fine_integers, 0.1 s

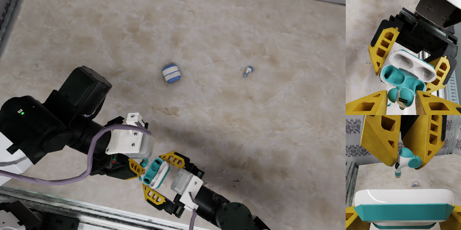R 175 39 153, 32 95 -4, 95 -32 0, 59. L 187 68 196, -15 -74 -65, -95 -8 31, 22. Camera 151 -7 779, 24 6 -97, 21 -98 -1
17515,3930,15277,-14715,-10653,-14248,5932,18734,6841,19562,18180,-14607,4870,2210

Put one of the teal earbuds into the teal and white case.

17515,3935,15280,-14700,-10654,-14247,4896,17266,5808,20991,16864,-14738,5744,1842
